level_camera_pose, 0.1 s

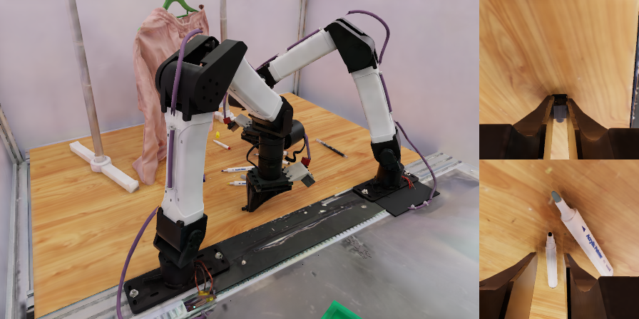R 93 513 864, -3 100 1, 42 0 91, 25. L 34 519 628, -1 100 -1, 25 0 -97, 12. Camera 532, 0 52 85, 100 0 0
R523628466497600501542500591025 L509630407499600499525500403012

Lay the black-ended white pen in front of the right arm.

R526630465500600499543501590026 L509630407499600499525500403000
